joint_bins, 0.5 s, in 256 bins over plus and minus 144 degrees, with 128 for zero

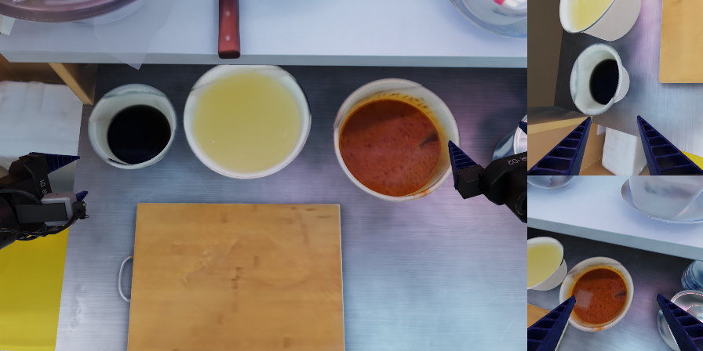R joints -18 -46 -27 -132 -60 90 -83, 440 -307 303, 78 24 -58, 29 -96 0, 103. L joints -53 103 -81 -113 -24 -8 39, 410 306 147, 55 -47 -69, -81 -11 -58, 61. Camera 195 -4 973, 26 1 -97, 2 -100 0

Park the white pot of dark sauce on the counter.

128 128 128 128 128 128 128 255 100 119 108 135 86 114 101 112
